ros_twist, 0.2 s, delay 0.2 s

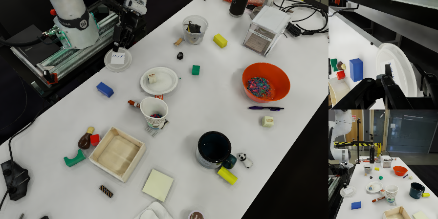R 164 57 24, 19 -79 -59, -15 57 -81, 36. Camera 783 -306 764, -32 34 -88, 73 68 -1

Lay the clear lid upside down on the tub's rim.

twist: {linear: {x: 0.012, y: -0.027, z: 0.048}, angular: {x: -0.01, y: 0.01, z: -0.01}}
gripper: {position: 0.023}
